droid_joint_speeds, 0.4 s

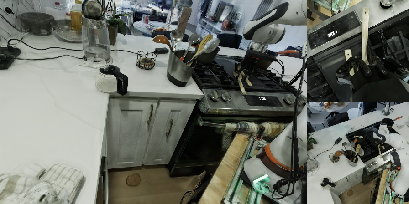R joints -11 13 -46 -115 12 111 2, 308 -425 45, -10 19 -98, 91 41 -1, 36. Camera 223 631 439, 44 -65 -62, -74 -65 17

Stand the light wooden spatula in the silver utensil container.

[0.00, -0.01, 0.00, 0.00, 0.00, 0.00, 0.00, 0.57]
